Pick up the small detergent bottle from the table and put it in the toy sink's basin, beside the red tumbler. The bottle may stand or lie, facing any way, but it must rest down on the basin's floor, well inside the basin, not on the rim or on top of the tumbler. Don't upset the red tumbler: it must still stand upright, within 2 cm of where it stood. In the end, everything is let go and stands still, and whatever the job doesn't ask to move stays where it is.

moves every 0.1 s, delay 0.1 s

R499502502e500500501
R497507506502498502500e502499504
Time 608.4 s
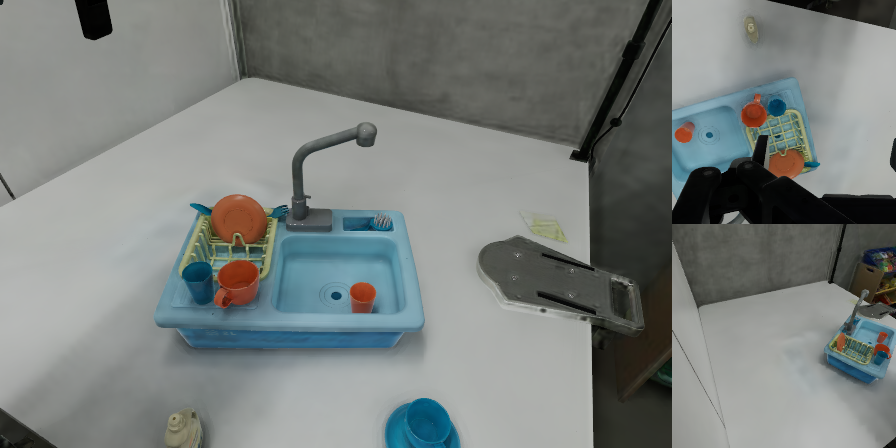C540 R448522328487599503405487527088e395441223

R494515513504495504500e503498509
R491525522507492506500e506498514
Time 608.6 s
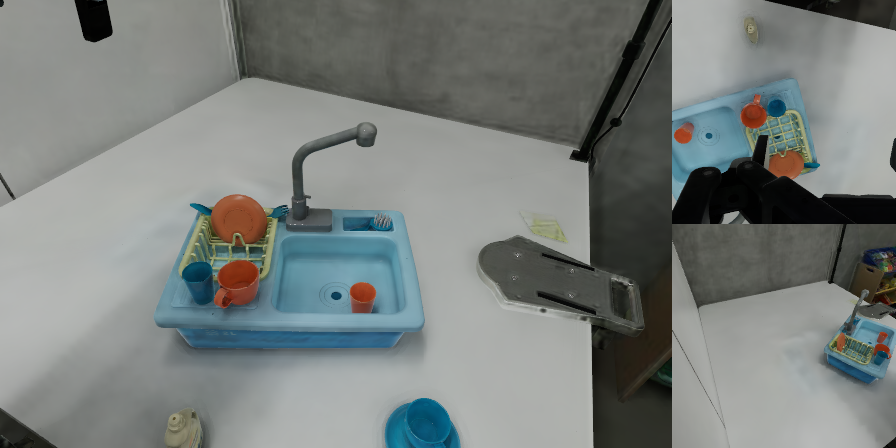C540 R448523328487599503404486526088e395441224

R489536529510490507500e508497521
R488545534512489508500e510496526
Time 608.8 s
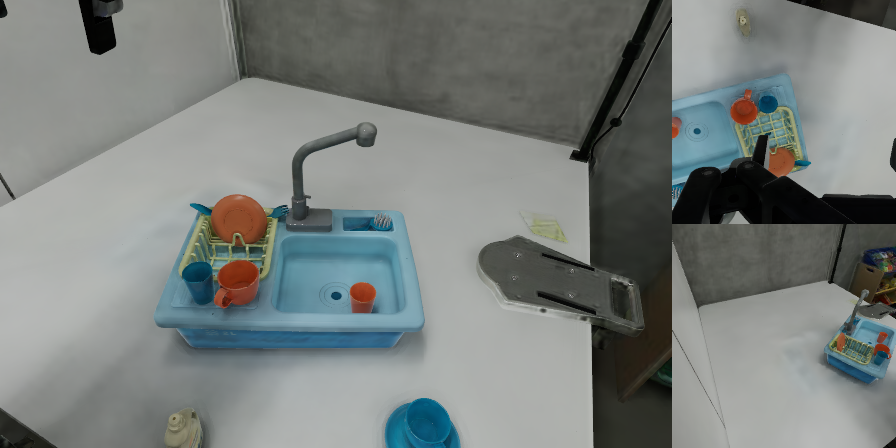C540 R446526331483598505404483522088e396440225

R489553536513489509500e512497531
R491559535514490508500e514497535
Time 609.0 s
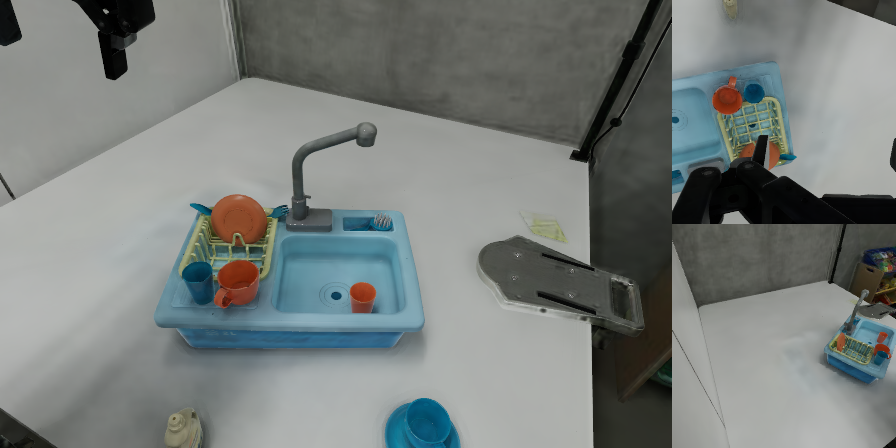C540 R444533336479597510404477515088e397440229

R495564531515491506500e515499538
R501570525516492504500e516500540
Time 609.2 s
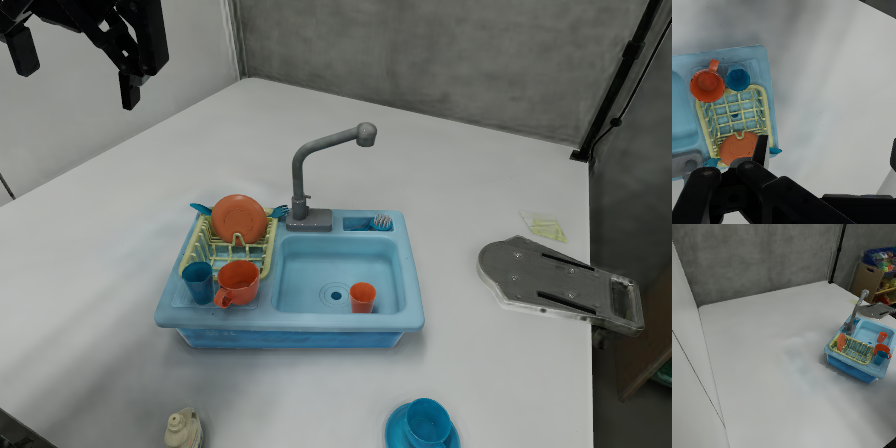C540 R442541341474595516404472509088e399440234

R506574517515494501500e517502541
R512578506513497498500e518504542
